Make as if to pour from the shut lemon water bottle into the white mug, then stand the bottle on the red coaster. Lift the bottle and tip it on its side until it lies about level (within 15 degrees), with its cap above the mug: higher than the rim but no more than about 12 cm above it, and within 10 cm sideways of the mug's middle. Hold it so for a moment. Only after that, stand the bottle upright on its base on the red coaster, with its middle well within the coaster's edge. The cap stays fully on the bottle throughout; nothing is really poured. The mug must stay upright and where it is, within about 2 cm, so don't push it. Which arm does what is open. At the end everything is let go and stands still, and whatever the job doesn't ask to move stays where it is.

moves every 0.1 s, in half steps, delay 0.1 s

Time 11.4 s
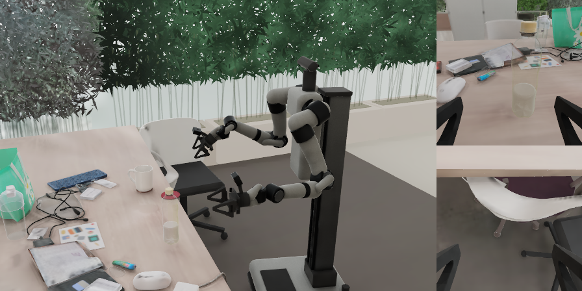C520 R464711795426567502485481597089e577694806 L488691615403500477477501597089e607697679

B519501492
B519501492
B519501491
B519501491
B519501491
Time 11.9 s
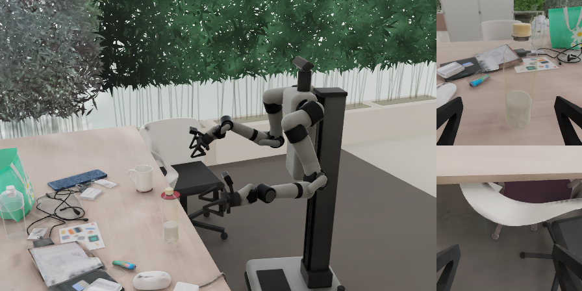C520 R460711797426567503487481597089e573694805 L479691617402500479479501598089e599697678

B519502491
B514501494
B509501497
hold
hold
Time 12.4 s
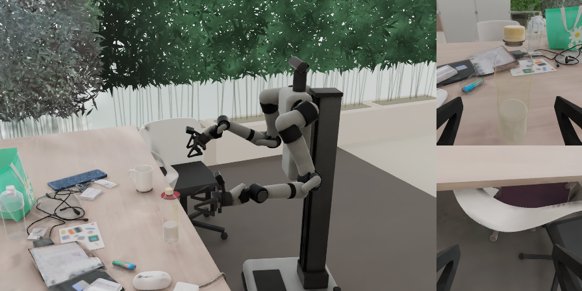C520 R456711799426567505489481597089e569694804 L472691618402500481481501598089e593697676

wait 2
L476512502
L452522502
L420522497
L401504486
L407494484
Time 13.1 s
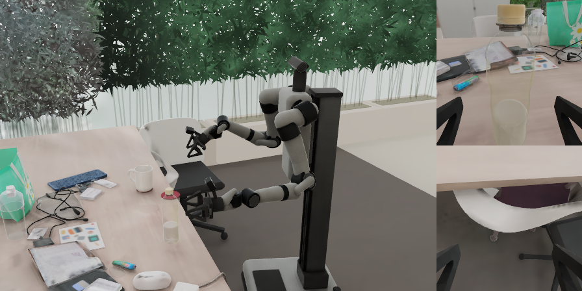C520 R456711799426567505489481597089e569694804 L465697618402502481481500598089e587696675

L423488485
L449490490
L464494495
L482496497
L494502500
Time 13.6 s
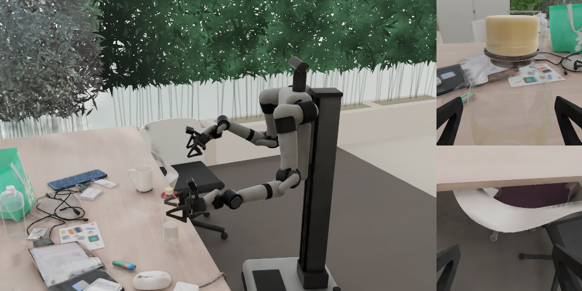C520 R456711799426567505489481597089e569694804 L447696615402500481481500598089e570690671

hold
L498504502
L498504502
L500504502
hold
hold
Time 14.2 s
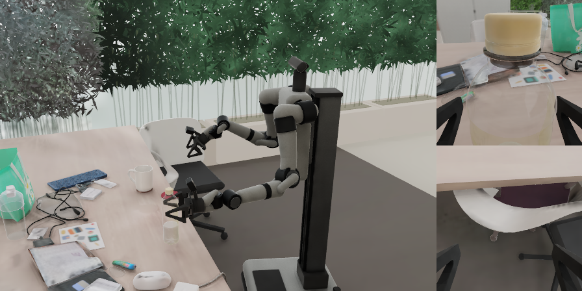C520 R456711799426567505489481597089e569694804 L447696614402500481481500598089e569690671

hold
L498500504500500500482
L498500506500500500482
L500500506500500500468
L500500502500500498478
L500500500500500498487
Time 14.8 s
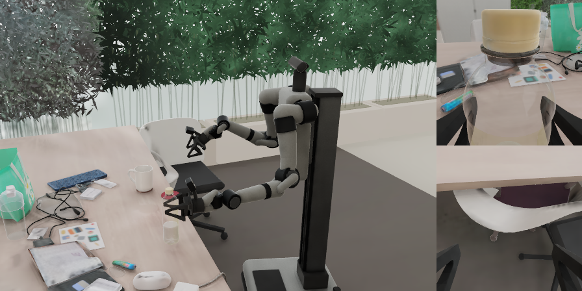C520 R456711799426567505489481597089e569694804 L447697615402500480480500598061e569690671

L500498500500500500488
L500498500500500500488
hold
L498482506
L495468510
L490462523484504499490
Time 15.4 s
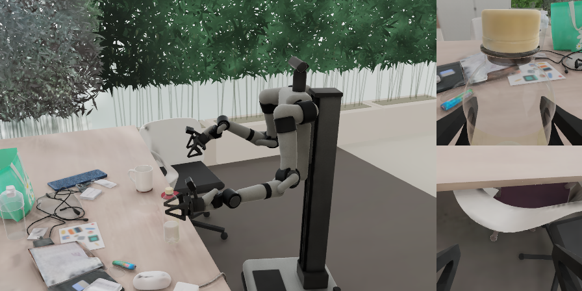C520 R456711799426567505489481597089e569694804 L447696616402502480480499598060e570690671

L483456535468506497490
L473460554454506494490
L471458560446506496490
L463460581444508495490
L456460591442508497490
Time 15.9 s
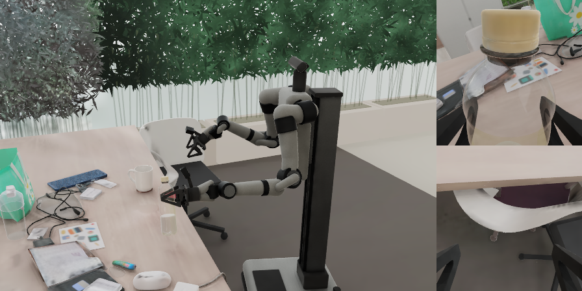C520 R456711799426567505489481597089e569694804 L441691629401503484486532594060e570689669

L449466604444508497490
L447472608444506497490
L447478610448504498490
L445482608450504498490
L445488606452504498490
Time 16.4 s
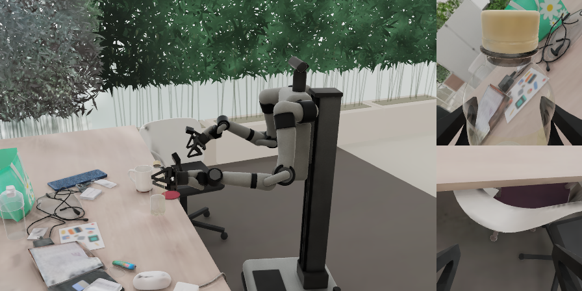C520 R456711799426567505489481597089e569694804 L430686656401501490494570571060e564685667

L445490610454504500490
L442490614456504500490e434480549
L440488611456504500490e433476561
L440492617454506500490
L440492621450506502490
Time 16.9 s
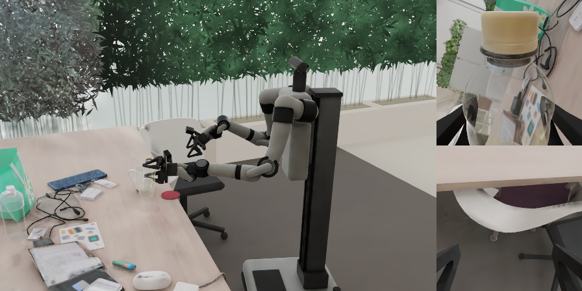C520 R456711799426567505489481597089e569694804 L415689687400501494500595531060e548679677

L449486604458504502490
L457480587466504503490
L469480560480502504490
L476480546490500503490e476480550
L488492519e492496529
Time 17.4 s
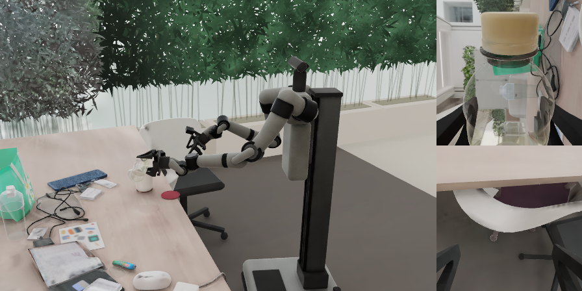C520 R456711799426567505489481597089e569694804 L406689709400501498501600501060e534669691

L495498510
L498502504
hold
L498498504
L498496504
